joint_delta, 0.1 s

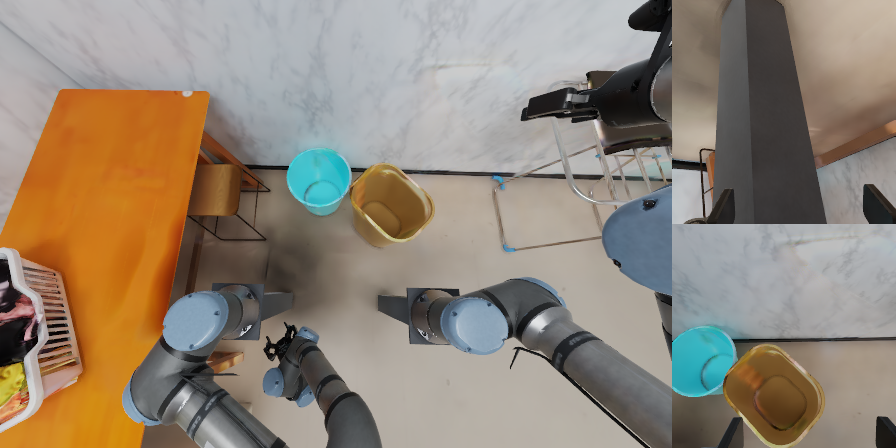R joints -73 -53 -113 -76 82 16, 371 -367 1166, 49 1 -87, -1 -100 -2, 87. L joints -209 -171 -128 -21 104 18, -105 254 389, 57 53 -63, -63 77 9, 88. Camera 67 1 1514, 27 0 -96, 2 -100 0

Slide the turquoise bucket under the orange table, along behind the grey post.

R500500500500500500501 L268496505503445522499
